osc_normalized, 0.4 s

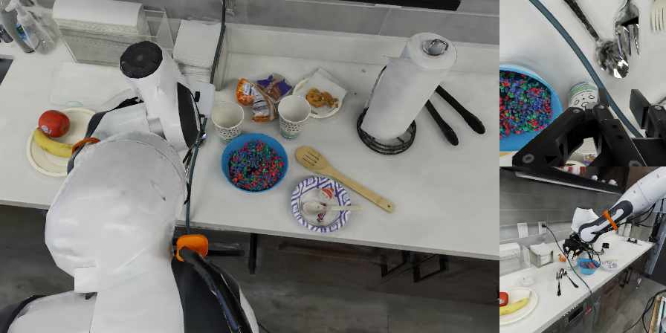R 654 85 161, 28 -6 -96, 76 63 18, 30. Camera 162 -67 915, 45 1 -89, 2 -100 0

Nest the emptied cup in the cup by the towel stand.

[0.043, -0.347, 0.023, 0.142, 0.041, -0.049, 0.32]
